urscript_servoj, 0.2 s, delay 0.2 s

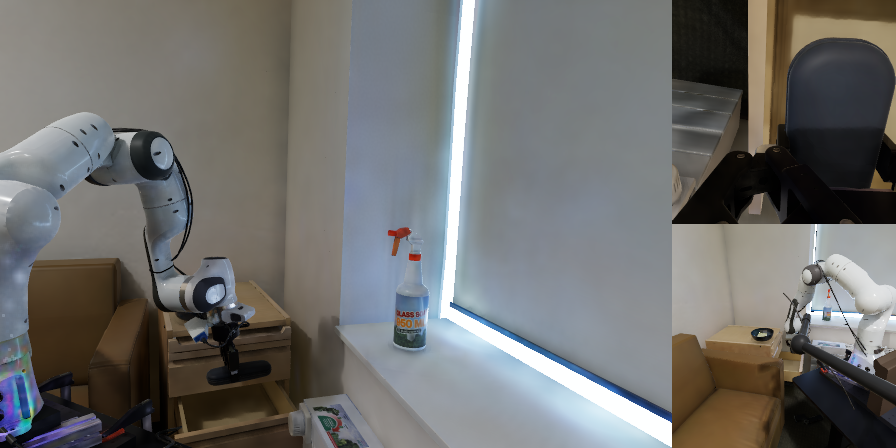R joints 12 59 -9 -106 6 168 37, 611 9 -88, 9 -10 -99, 60 80 -2, 61. Camera -379 -817 498, 89 45 -11, 46 -89 3
servoj([0.2159, 1.0211, -0.1535, -1.8427, 0.1130, 2.9302, 0.6375])
rq_move(82)

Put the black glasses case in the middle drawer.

servoj([0.1505, 1.0705, -0.0380, -1.8048, 0.0477, 2.9953, 0.7275])
rq_move(194)
